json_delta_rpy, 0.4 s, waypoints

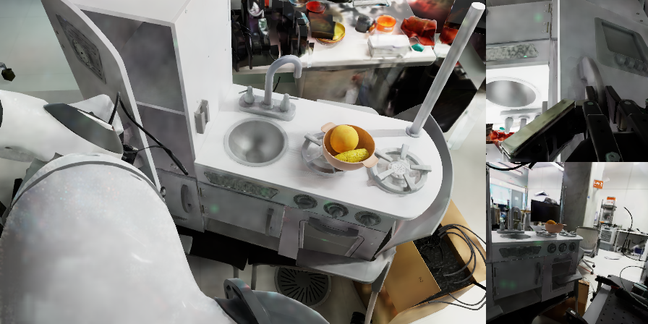R 656 262 429, 52 -20 -83, 40 92 2, 16. Camera 156 39 1047, 60 -1 -80, -2 -100 0

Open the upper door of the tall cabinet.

{"arm": {"position": {"x": -35.5, "y": 89.1, "z": -0.1}, "rotation": {"roll": -1.7, "pitch": -0.4, "yaw": -19.1}, "grip": 0.00}}
